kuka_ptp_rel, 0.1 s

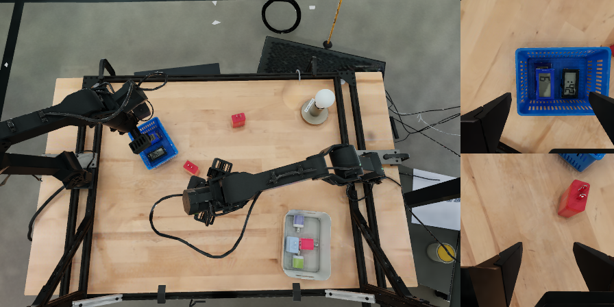R joints 13 129 108 -51 16 28, -54 46 103, 22 35 -91, 94 -33 10, 51. L joints 34 73 52 -55 1 2, 129 248 131, 11 -21 -97, -86 -52 1, 79. Camera -185 -17 996, 26 -1 -97, -2 -100 1

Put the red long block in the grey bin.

R: PTP_REL {A1 -1.36, A2 0.81, A3 0.61, A4 0.91, A5 0.70, A6 2.70}
R: GRIP(51.7)
L: GRIP(79.6)
